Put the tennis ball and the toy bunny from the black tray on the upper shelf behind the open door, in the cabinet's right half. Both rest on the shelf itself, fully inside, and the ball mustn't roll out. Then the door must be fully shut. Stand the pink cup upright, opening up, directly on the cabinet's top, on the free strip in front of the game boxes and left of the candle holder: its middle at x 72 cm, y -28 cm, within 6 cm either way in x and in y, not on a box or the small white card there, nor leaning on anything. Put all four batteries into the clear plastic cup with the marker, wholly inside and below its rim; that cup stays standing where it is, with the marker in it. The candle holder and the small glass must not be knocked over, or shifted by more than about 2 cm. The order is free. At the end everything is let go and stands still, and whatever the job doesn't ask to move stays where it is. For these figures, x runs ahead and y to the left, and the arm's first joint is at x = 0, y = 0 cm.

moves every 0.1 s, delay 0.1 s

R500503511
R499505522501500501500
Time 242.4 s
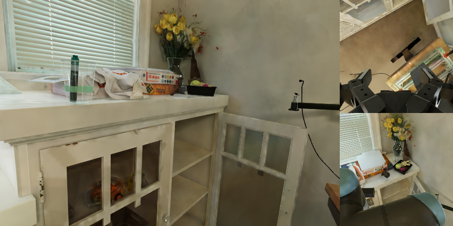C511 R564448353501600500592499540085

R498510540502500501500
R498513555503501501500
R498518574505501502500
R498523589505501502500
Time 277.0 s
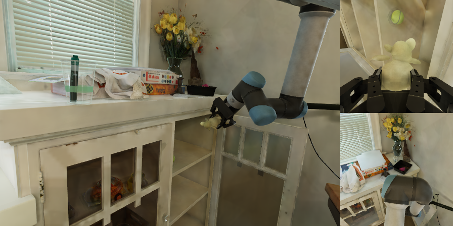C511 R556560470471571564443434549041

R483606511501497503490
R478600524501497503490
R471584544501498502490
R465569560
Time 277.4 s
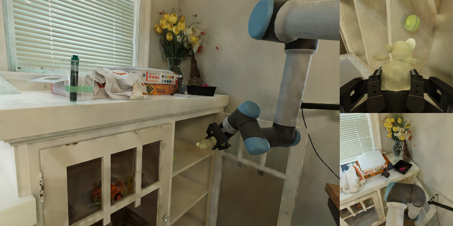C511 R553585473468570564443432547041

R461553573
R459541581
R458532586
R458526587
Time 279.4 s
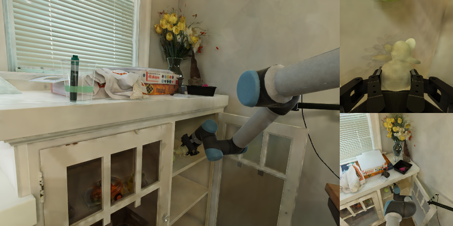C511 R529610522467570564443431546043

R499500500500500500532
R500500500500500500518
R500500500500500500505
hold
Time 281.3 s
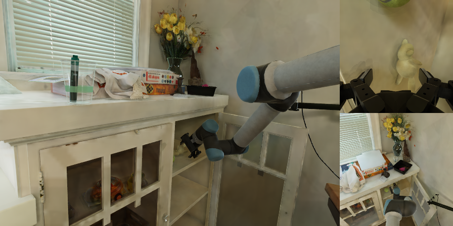C511 R531607518468570563443432546085

R533443442
R541448428
R547454418
R554456414501503501500
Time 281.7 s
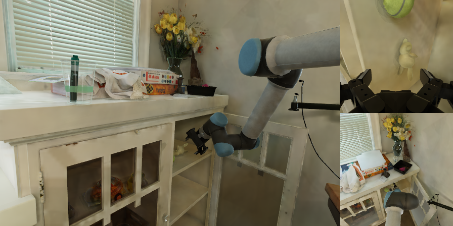C511 R539596503468571563443432547085

R558456413501506502500
R564446426501518504500
R568437439500528506500
R568428462500541508500
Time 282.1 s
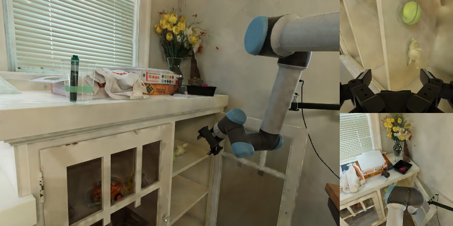C511 R553587483472570565449431551085

R567422482499549509500
R563420500499555510500
R559420512499558510500
R558425522499560510500
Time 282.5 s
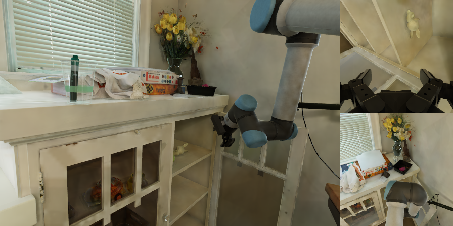C511 R569569479495570571479430568085

R558430530500561509500
R564443541501561508500
R568454550502560506500
R568469556502555503500
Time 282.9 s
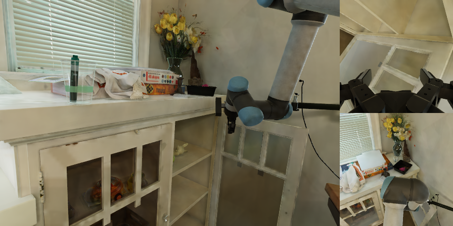C511 R584556486525572564520431570085

R567480559502549502500
R559488554502541500500
R552493549502534500500
R540497537502525500500
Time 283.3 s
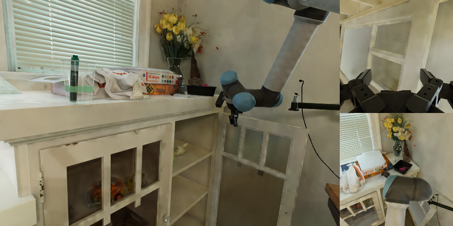C511 R599552499547572551546431556085

R531499528501519500500
R520499518501512500500
R512499511500507500500
R507499507500504500500
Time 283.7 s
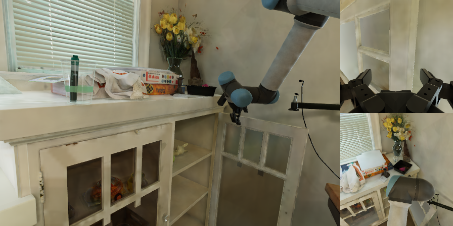C511 R606552505554572544554430548085

R504499504
R502500503
R501500502
hold
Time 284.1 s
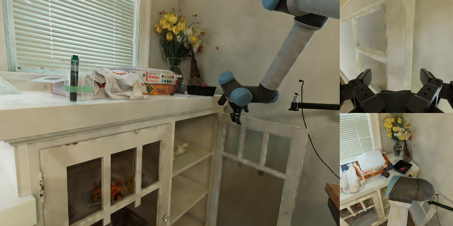C511 R607552506555572543554430547085

hold
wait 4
R504507502
R509514505
R514523509
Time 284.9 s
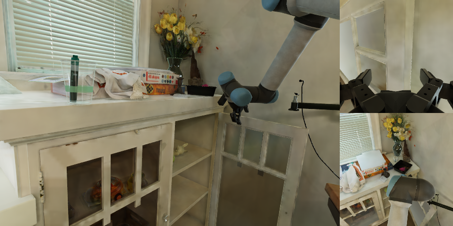C511 R607552507555572542554430547085

R518529512
R515528511
R511524508
R504517502501501501500
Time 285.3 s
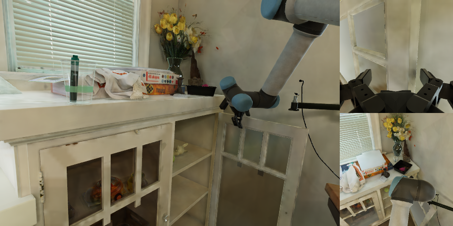C511 R611559509555572542554430547085

R498510498
R492505493502502502500
R489502490503502503500
R481501484505503507500
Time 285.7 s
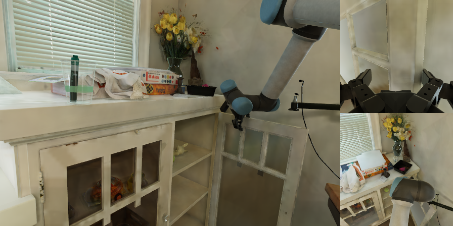C511 R611561509555572543556430545085

R474501479507504510500
R465498475511505516500
R457497473514506521500
R452494474516506526500
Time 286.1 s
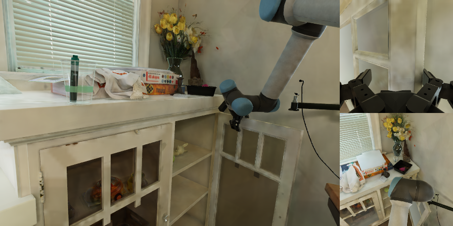C511 R605562504550573546564433538085

R450492475517505529500
R450490479517505531500
R451488482516506532500
R453486486514507533500
